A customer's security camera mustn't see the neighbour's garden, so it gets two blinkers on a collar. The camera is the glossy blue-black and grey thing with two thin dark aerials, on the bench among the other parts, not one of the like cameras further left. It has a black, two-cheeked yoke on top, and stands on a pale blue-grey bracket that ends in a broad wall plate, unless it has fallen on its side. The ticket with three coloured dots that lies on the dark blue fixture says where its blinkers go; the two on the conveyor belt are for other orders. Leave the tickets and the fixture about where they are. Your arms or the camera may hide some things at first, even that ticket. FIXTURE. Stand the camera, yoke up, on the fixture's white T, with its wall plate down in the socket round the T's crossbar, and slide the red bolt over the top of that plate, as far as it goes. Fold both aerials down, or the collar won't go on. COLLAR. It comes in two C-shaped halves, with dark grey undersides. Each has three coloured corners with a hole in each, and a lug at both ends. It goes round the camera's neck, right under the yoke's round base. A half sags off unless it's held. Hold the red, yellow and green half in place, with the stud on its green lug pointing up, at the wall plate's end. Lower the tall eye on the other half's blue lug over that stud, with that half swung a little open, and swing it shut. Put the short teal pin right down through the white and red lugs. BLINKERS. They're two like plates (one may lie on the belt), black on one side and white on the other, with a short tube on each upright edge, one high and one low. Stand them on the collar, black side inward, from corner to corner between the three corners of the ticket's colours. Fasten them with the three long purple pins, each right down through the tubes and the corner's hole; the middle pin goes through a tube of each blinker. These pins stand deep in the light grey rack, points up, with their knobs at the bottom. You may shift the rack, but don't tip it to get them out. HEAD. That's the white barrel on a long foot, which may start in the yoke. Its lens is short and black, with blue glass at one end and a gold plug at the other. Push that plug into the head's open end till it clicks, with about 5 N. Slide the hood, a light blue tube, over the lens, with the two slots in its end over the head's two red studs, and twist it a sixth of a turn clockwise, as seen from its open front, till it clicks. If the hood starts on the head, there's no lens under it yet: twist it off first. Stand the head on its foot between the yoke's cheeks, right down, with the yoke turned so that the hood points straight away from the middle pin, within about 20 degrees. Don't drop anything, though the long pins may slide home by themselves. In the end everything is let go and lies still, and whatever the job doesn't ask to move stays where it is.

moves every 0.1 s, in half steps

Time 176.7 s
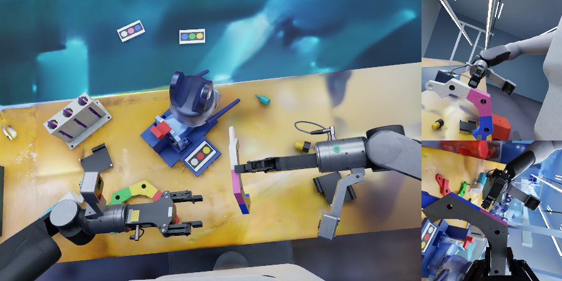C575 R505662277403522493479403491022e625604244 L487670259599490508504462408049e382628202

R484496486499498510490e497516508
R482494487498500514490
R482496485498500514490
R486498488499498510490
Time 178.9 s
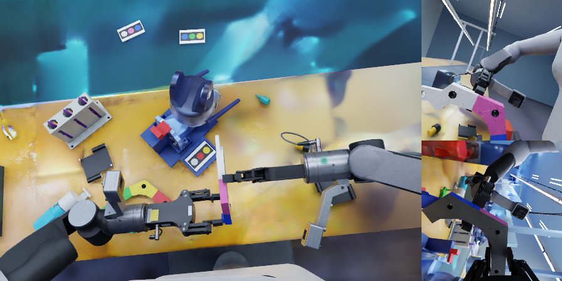C575 R499660273401506492494400492022e622608249 L498670259599491510505461408049e384634203

L516494502
L514494502
L508496501
L504498501
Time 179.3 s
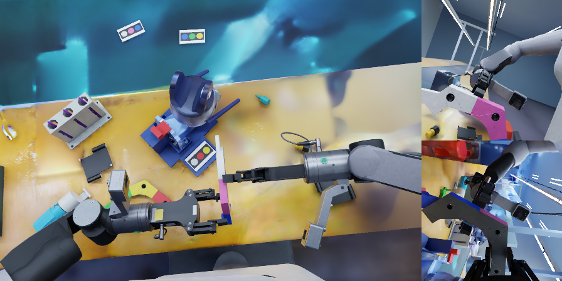C575 R499660273401506492494400492022e622608249 L500669260599491510505461408049e385635203

hold
hold
L500498502500502500460
L500498502500502500460
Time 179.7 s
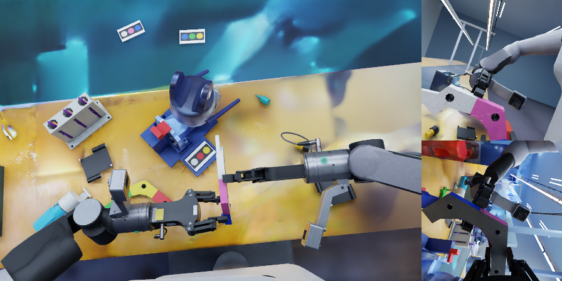C575 R499660273401506492494400492022e622608249 L500669260599491509505461408037e385635203

L500498502500500498464
L500498500500500500473
L500498500500500500473
L500498500500500500473
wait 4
R500500500500500498514
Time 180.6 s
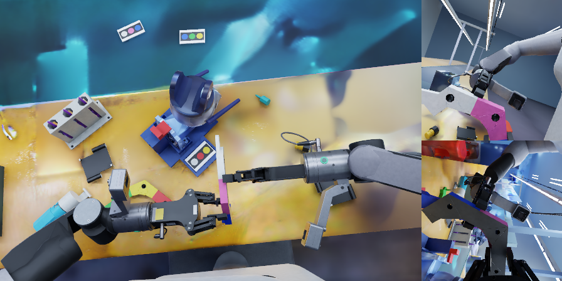C575 R499660273401506492494400493022e622608249 L500669260599491509505461408028e385635203

R500500500500500498514
R500500500502500500511
hold
hold
